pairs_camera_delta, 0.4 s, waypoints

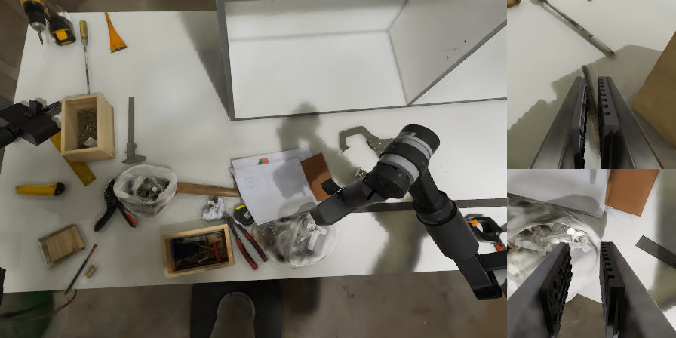R 189 89 682, -2 25 97, 85 -50 15, 17. L -615 -196 889, 40 -61 68, 88 45 -11, 7. Camera 870, 3 -25 -97

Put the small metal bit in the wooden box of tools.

R: position x=+0 y=+0 z=+0 rotation rx=-0.1 ry=+0.0 rz=+0.0 grip=-1 | L: position x=+8 y=-11 z=-76 rotation rx=+0.1 ry=-0.7 rz=+0.5 grip=-7
